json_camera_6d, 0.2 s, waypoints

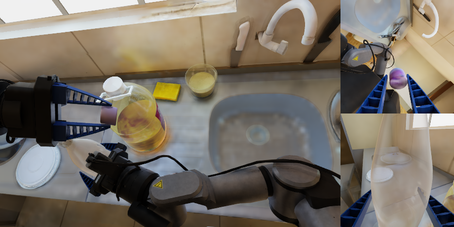R -228 136 608, -83 -21 52, 43 -83 34, 86. L -118 4 366, 97 7 24, 14 -95 -28, 37. Camera 706, -21 -47 -86
{"right": {"position": [-0.228, 0.136, 0.608], "rotation": [-0.362, -0.510, -0.780, 0.433, -0.833, 0.343], "gripper": 0.086}, "left": {"position": [-0.118, 0.004, 0.366], "rotation": [-0.208, -0.301, 0.931, 0.142, -0.951, -0.276], "gripper": 0.037}}

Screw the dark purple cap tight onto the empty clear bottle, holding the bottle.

{"right": {"position": [-0.228, 0.136, 0.608], "rotation": [-0.362, -0.510, -0.780, 0.434, -0.833, 0.343], "gripper": 0.084}, "left": {"position": [-0.126, 0.004, 0.393], "rotation": [-0.423, -0.056, 0.904, 0.147, -0.989, 0.007], "gripper": 0.000}}
